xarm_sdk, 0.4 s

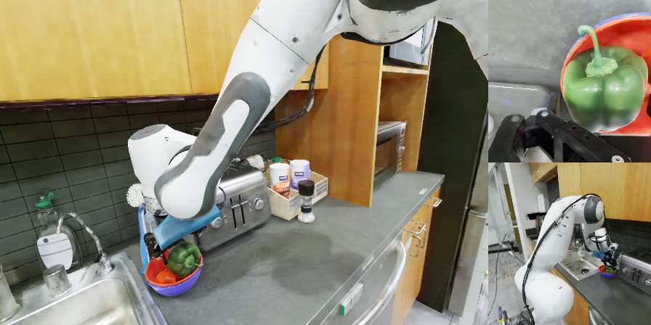R 614 220 68, 20 -16 -97, 9 99 -14, 86. Camera 106 415 438, 74 -62 -26, -66 -75 -7
arm.set_servo_cartesian([613.9, 220.2, 68.4, -171.5, 12.3, 176.9])
arm.set_gripper_position(850)

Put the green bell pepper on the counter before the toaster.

arm.set_servo_cartesian([617.1, 219.1, 56.2, -171.6, 12.3, 176.7])
